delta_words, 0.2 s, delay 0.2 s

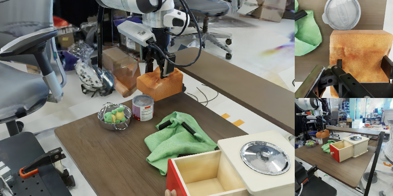R 29 448 818, -1 100 -2, -58 1 81, 67. Camera 546, 0 54 84, 100 0 0

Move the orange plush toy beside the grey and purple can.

R right 8 down 33 away 7 tipaway 1 close 10
